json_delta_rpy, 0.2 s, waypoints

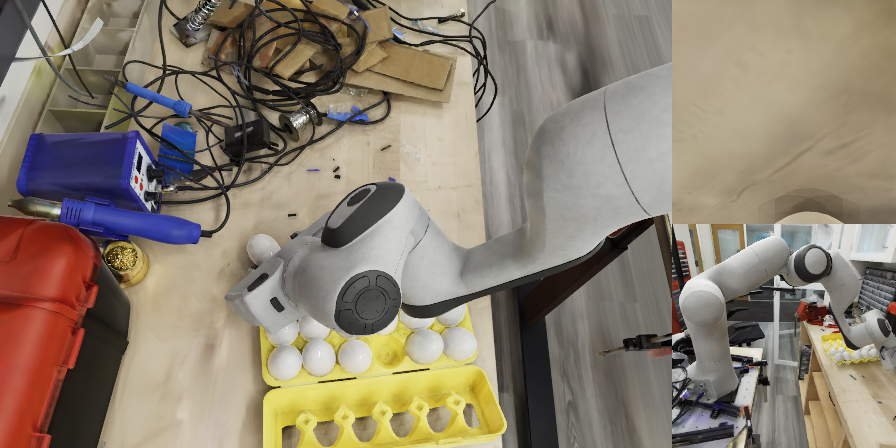R 767 81 30, 45 -48 -76, 70 71 -3, 66. Camera 666 364 711, 2 -45 -89, -100 -6 1

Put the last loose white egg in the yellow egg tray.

{"arm": {"position": {"x": 11.3, "y": 0.6, "z": -6.1}, "rotation": {"roll": 0.6, "pitch": -1.7, "yaw": 0.5}, "grip": 0.86}}
